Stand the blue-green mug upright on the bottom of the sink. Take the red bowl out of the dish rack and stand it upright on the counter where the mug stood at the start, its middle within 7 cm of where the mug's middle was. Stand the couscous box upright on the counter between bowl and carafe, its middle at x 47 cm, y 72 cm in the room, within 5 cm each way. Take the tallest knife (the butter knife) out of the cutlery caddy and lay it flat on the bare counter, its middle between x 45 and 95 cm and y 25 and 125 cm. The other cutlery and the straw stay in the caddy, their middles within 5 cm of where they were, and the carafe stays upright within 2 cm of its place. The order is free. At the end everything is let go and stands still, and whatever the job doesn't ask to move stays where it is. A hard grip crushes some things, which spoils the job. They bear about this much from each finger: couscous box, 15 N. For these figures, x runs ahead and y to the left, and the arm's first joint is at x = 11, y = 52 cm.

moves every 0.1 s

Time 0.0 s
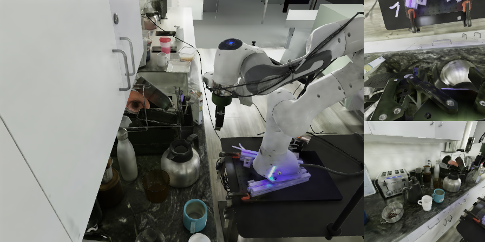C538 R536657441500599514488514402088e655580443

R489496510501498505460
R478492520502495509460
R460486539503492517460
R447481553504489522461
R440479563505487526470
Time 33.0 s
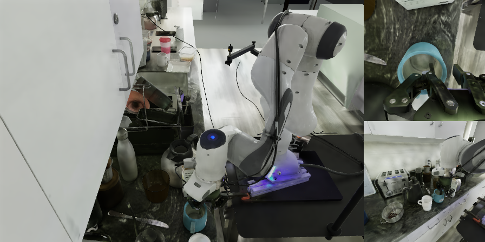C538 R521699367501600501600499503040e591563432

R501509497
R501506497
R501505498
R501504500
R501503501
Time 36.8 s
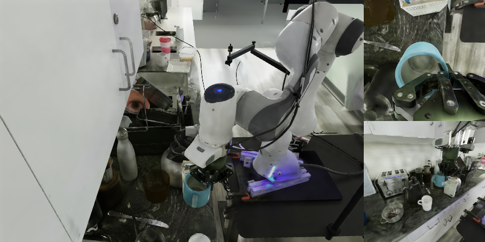C538 R521663366500600500600500501008e610562440

R499502500
R499502500
hold
hold
hold
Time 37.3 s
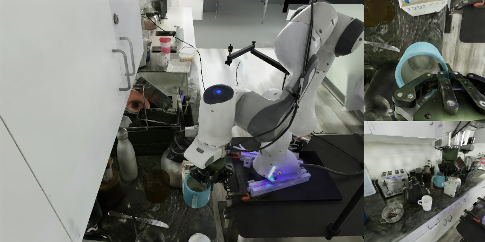C538 R521663366501600501600499501008e609562440

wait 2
R500485505500502501492
R500470511500504501492
R503451530500513501492
R506437547500523501492
R512444565500533502492
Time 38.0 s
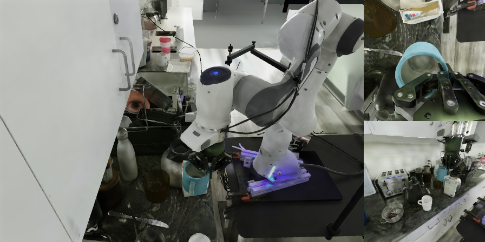C538 R520651373502600501599498489008e614562443

R516457575500540502492
R520475579500544502492
R523490580500546502492
R523498584500547502492
R523501587501548502492
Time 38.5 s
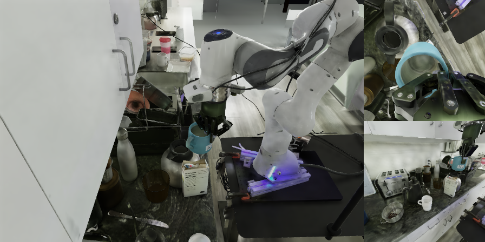C538 R524641401502600500581498441008e633567448

R520500592501545502492
R517500596501542502492
R512500599502535502492
R509500600503530502492
R506501598503526502492
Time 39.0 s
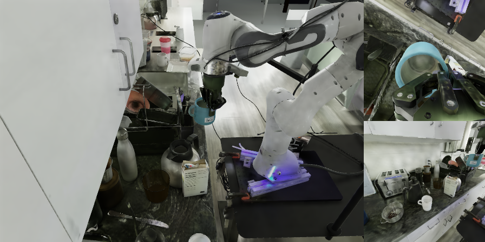C538 R527639436501600497547497412008e645573446

R504501597503523501492
R503501596503521500492
R502500595503519500492
R498498596503518500492
R494497597503517500492
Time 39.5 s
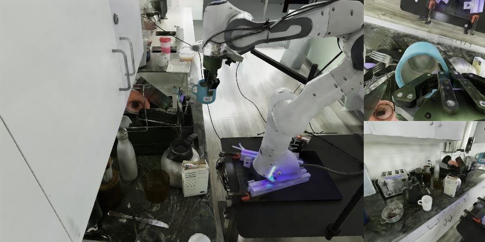C538 R528638470500600497522497403008e644572443

R489498598503516499492
R486499599504515499492
R481503599504512499492
R476507600504510499492
R470512599503507498492
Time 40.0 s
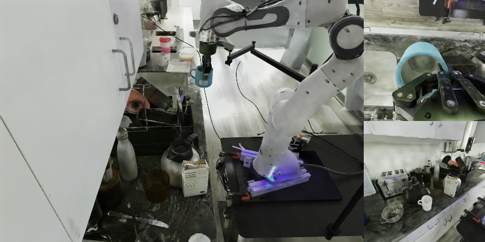C538 R525638504498600497504497400008e630566446

R466517599503504498492
R462521597504502497492
R458523595503500498492
R455524593
R454525594
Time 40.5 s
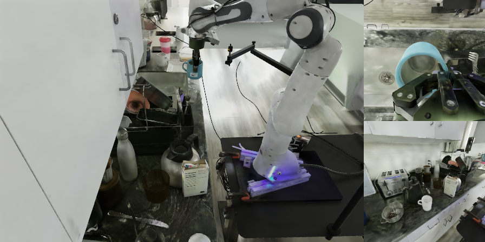C538 R514645536499600498501498400008e602563456

R455525596
R455526597
R456532596503499499492
R458538594502499498492
R462550587
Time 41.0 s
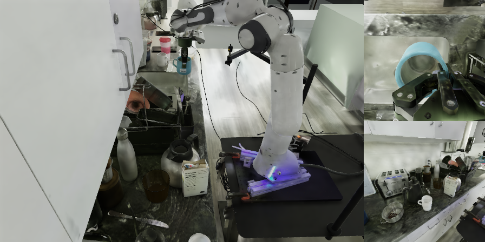C538 R501655566499600500500500400008e571573470

R465558580
R469569567
R473575557
R478580545
R481582537
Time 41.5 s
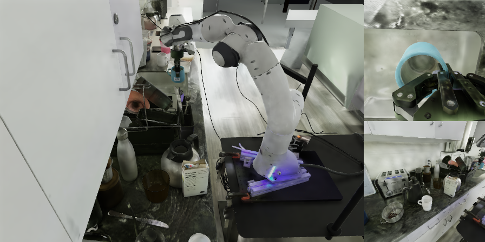C538 R492682585503600498501498400008e553594486

R483583532
R484584528502500503492
R486583525502500503492
R487583524502501504492
R489576522502501504492
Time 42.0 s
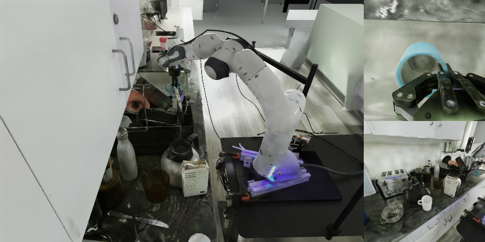C538 R488713591504600498502498400008e547611494

R490569521502501504492
R492558518502501504492
R492548516502501504492
R493538514502501504492
R494530513501502504492
